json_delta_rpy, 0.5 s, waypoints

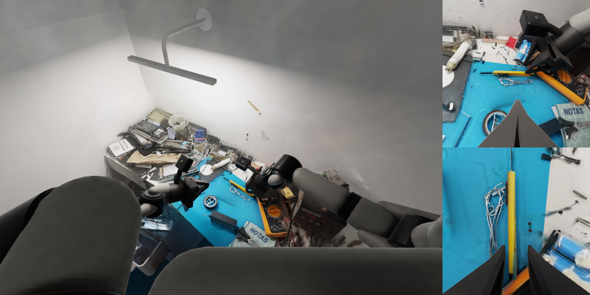R 481 -46 36, 26 34 -91, 80 -60 0, 23. L 426 113 137, 49 -76 -42, -71 -63 31, 0. Base. Camera 65 61 680, 70 0 -71, 1 -100 0

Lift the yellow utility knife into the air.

{"right": {"position": {"x": 3.1, "y": 1.4, "z": -8.7}, "rotation": {"roll": 0.1, "pitch": -0.4, "yaw": 0.1}}, "left": {"position": {"x": 0.0, "y": -0.1, "z": -0.2}}}
